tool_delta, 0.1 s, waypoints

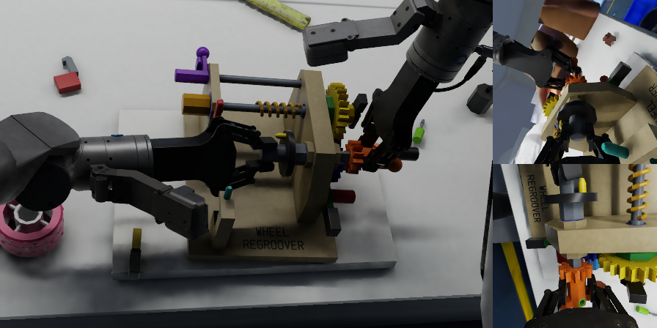R 269 625 479, -15 98 -17, -5 16 99, 27. L 145 632 464, 97 7 24, 6 87 -49, 21. Camera 750, 16 81 57, 98 -19 0

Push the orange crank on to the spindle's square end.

R506500500501500498501 L500501501500500500479
